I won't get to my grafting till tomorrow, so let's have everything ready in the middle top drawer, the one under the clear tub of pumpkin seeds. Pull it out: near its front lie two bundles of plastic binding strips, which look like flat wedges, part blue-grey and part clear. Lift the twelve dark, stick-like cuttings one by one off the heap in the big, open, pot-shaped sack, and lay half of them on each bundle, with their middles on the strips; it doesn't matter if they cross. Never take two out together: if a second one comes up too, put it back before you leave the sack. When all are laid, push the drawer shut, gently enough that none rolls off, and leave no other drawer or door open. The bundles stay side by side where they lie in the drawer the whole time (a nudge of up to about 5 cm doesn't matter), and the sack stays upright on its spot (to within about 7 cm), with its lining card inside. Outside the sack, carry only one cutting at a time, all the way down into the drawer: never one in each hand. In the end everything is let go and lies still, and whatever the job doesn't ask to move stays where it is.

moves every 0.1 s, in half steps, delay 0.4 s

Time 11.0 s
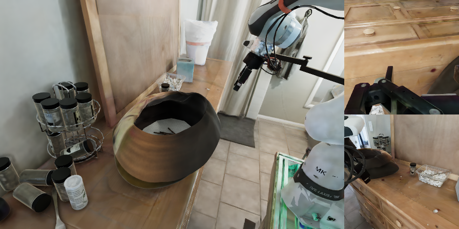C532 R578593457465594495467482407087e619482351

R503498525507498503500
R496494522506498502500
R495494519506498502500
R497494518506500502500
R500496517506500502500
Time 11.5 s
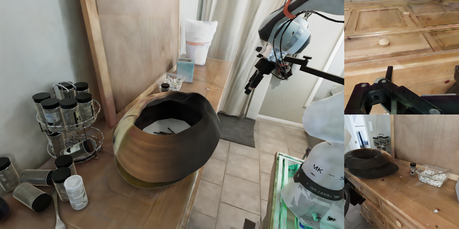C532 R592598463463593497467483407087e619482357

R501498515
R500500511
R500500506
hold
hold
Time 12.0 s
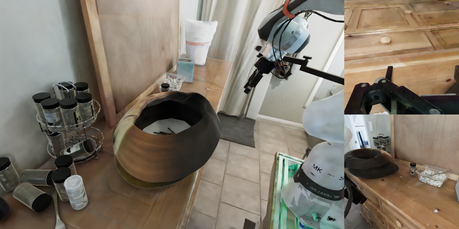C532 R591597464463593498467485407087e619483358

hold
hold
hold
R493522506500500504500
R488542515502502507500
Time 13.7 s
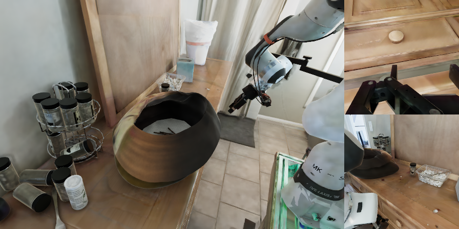C532 R582634477443582504467481408075e623494395

R436626533
R436608527
R445582521
R450564517
R460548515
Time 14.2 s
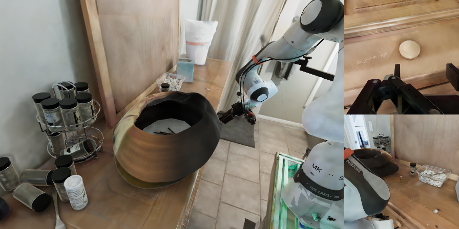C532 R572660483434575505468478408068e627513417

R467538513
R477524508
R487514506
R493508502
R496504500
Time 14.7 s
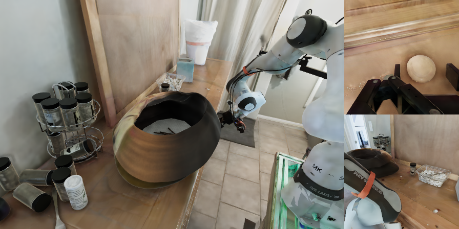C532 R563674486433574506467478408068e626526426

R496504499
R496504499
R497504497
hold
R504502500
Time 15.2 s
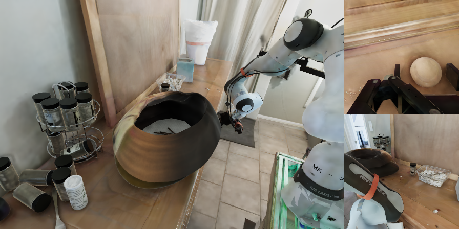C532 R561676487433574506467478408068e625529427

R506502500
R504500501
hold
hold
hold
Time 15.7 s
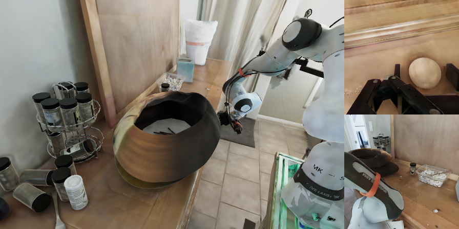C532 R560676486434575506468479408068e623529428

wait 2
R498498499499500502460
R498498499499500502460
R498498499499500502460
R498498499499500502460
R500496504500500500460
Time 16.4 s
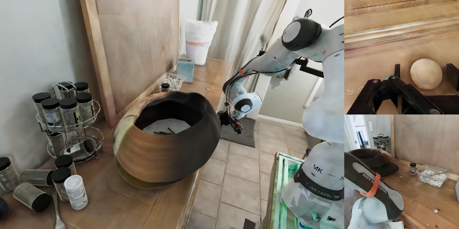C532 R561676487435575506468479408066e623529428

R500496504500500500460
R500496504500500500460
R500496504
R500496504
R500498504
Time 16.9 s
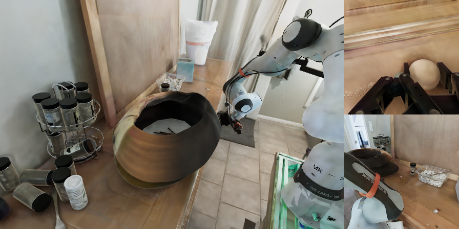C532 R561676486434575505468479408044e623529427

R500498504
R518498498
R538498491
R567496481
R598496469
R625498460
R642498454
R650498451
R650498451
R647498452
R643498452
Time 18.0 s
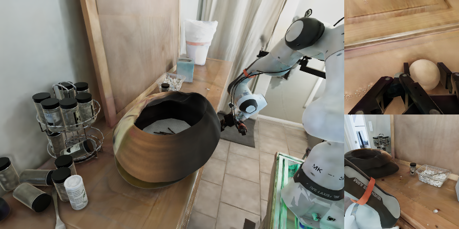C532 R568676483433574505469478408044e627527427

R640498454
R638498455
R633498455
R631498456
R618498460
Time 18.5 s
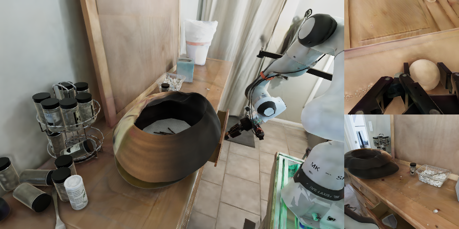C532 R589676476433574505469478408044e636523423

R608498465
R588498472
R573498477
R558498482
R549498485
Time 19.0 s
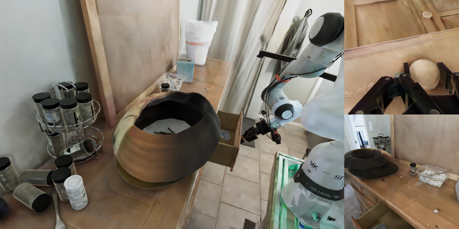C532 R609676469433574505469478408044e644521420

R539498487
R533498491
R529498492
R526498493
R526498493
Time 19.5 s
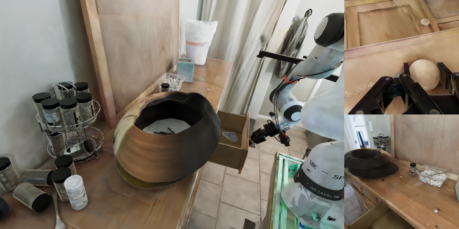C532 R617676466433574505469478408044e647520418

R526498493
R526498493
R526498493
R526498493
R526498493
R526498493
R526498493
R526498493
R529498492501500496519
R533498491501500496519
R531498491501500496519
R524498488501500496512
R523480479
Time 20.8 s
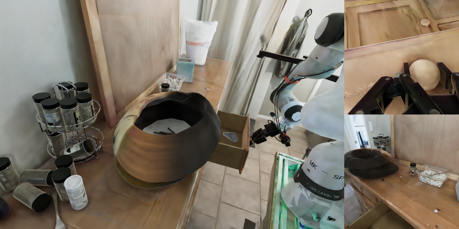C532 R618676466433574505469478408044e647520418

R531462476
R536428473500496483500
R533396470499496470500
R511372466498496450500
R491360462497494430500
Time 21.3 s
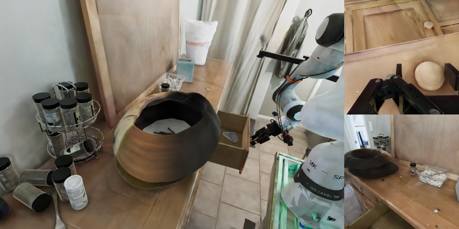C532 R623676468434575506468479408064e647519417

R466366461497492419500
R453378460498492418500
R462414460500496440500
R442430471500500455483
R430438486497502464483
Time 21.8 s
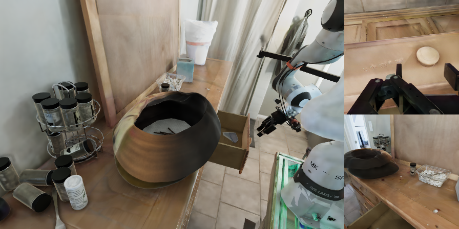C532 R629660470453588506467488406064e639505407

R412456507495504468472
R388468519496504473482
R390484519495504481477
R405494519493504484485
R441504514494504487491
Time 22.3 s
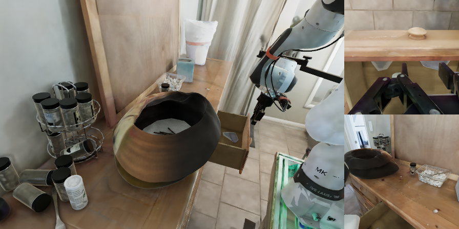C532 R615642471486599502469498405048e620492392

R466512510494504489500
R490518503495502492500
R501520498494502493500
R507520494496502494500
R508518490496502494500
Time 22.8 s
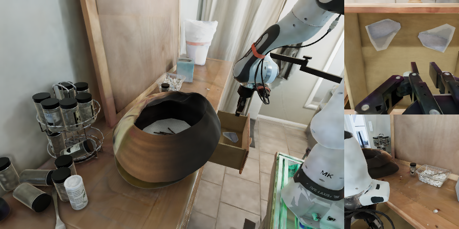C532 R595636476497600502468501405021e613491390

R506518490
R504516489
R502514490
R500510494
R500506496
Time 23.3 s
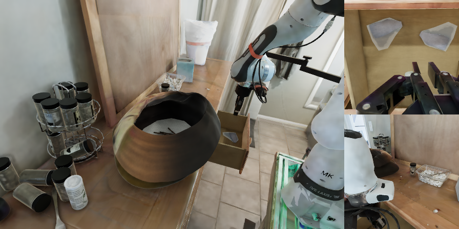C532 R594636477499600501467500406019e612492391

hold
hold
hold
hold
R491476501501502503500
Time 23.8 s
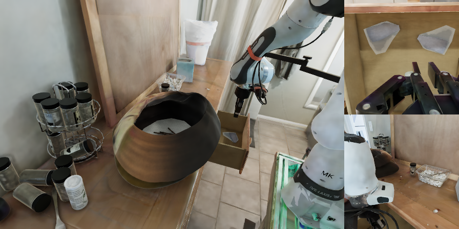C532 R594639476501600499467499406019e611493392

R480454501502504505500
R462410498503510508500
R446372494505514510500
R432340488504518512500
R425324484506518513500
R420322475505520515500
R416330467505520515500
R407344453505522515500
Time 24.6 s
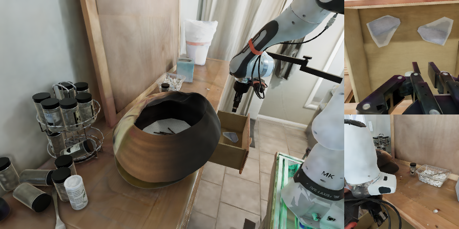C532 R590629478499600501462500407019e613490387

R398358441507524516500
R386380424503526510500
R378396410498526506500
R373420395494526500500
R373438391493526497500
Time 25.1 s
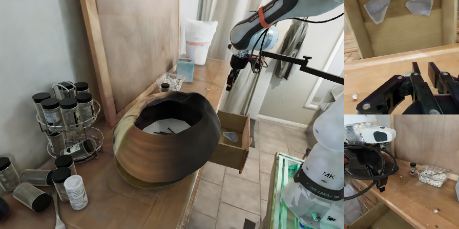C532 R574598476492600506450501413019e618484369

R374460387493524495500
R378476384494524493500
R380484383492522493500
R380488383493522491500
R380488385493522491500
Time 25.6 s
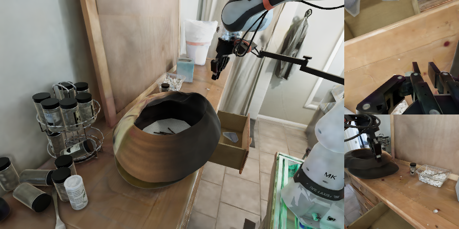C532 R550580459491599506436499423019e619482357

R376490388494522493500
R377516392492522493500
R380540395490524492500
R403584419492516493500
R424616443493510495500
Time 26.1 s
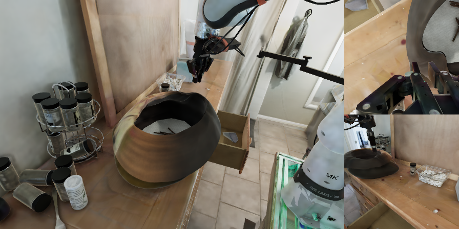C532 R526576435496600503426499433019e616483354

R447624471496504499500
R464622488
R479596494
R485570494
R490538494
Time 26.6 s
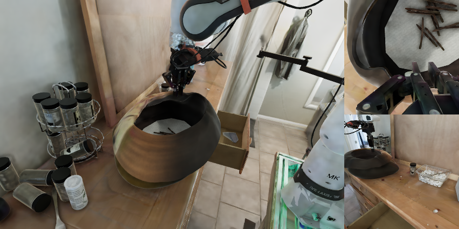C532 R508586417501600501419501442019e609484359

R490518494
R491508495
R491506495
R493506495
R494506493
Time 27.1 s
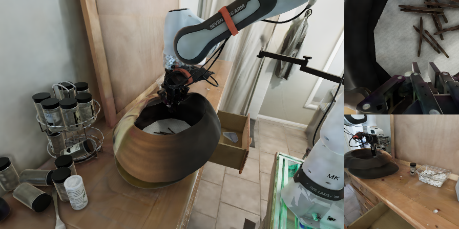C532 R506601417502600499418501443019e603486367

R496506494
R500504496
hold
R504500501
R505498504
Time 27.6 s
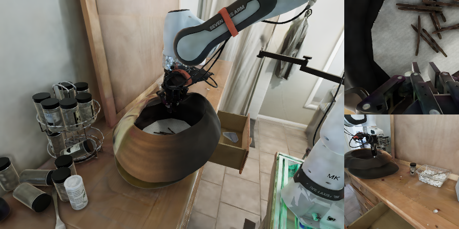C532 R504601416501600500418500443019e602486367

R505496504
R503496503
R502496501
hold
hold
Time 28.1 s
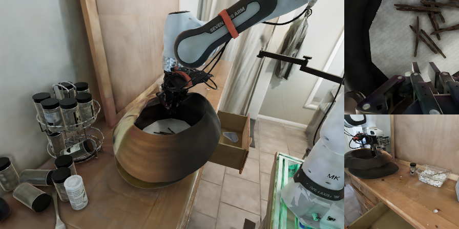C532 R504602416500600500418500442019e602486367

hold
hold
hold
hold
R501538496
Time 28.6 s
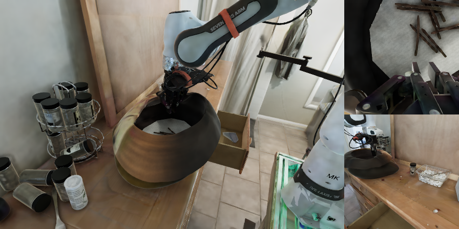C532 R504602416500600500418500443019e602486367

R498574493
R498594495
R493604497
R487592499
R487578501
R486560503
R487548506
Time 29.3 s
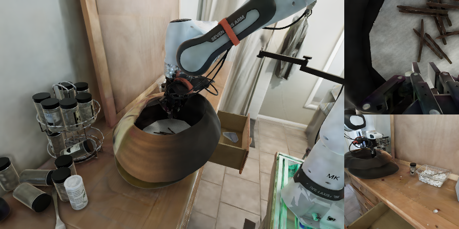C532 R506609415500600501419501442019e601487368

R489540506
R491536507
R491534507
R491534507
R491528507
